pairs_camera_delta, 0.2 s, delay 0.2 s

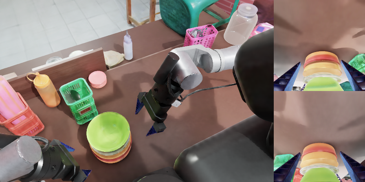R 23 122 774, -34 66 66, 40 74 -53, 98. L -192 238 693, 27 33 90, -70 -58 42, 98. Camera 783, 0 -58 -81

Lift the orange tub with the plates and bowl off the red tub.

R: position x=-18 y=+10 z=+4 rotation rx=-0.1 ry=+0.4 rz=+0.3 grip=-14 | L: position x=+12 y=-8 z=+15 rotation rx=+0.2 ry=+0.0 rz=+0.3 grip=-14
